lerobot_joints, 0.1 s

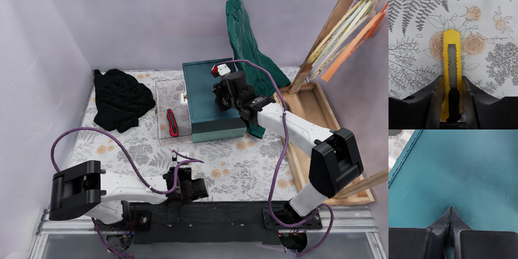R joints 32 95 73 -9 0 0, 412 -51 183, 73 44 -52, 53 -85 2, 0. L joints -78 84 38 -32 -41 -73, 136 92 19, 67 1 -74, 0 -100 -1, 23. Camera -129 21 853, 52 2 -85, -1 -100 -3
{"right_j1.pos": 31.8, "right_j2.pos": 95.3, "right_j3.pos": 72.6, "right_j4.pos": -8.8, "right_j5.pos": 0.3, "right_j6.pos": -0.2, "right_grip.pos": 0, "left_j1.pos": -77.6, "left_j2.pos": 84.2, "left_j3.pos": 37.5, "left_j4.pos": -32.4, "left_j5.pos": -40.6, "left_j6.pos": -72.8, "left_grip.pos": 27}

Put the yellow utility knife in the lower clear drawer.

{"right_j1.pos": 31.9, "right_j2.pos": 96.3, "right_j3.pos": 71.7, "right_j4.pos": -12.5, "right_j5.pos": 0.0, "right_j6.pos": 0.0, "right_grip.pos": 0, "left_j1.pos": -72.7, "left_j2.pos": 72.2, "left_j3.pos": 38.9, "left_j4.pos": -35.2, "left_j5.pos": -37.1, "left_j6.pos": -61.0, "left_grip.pos": 0}
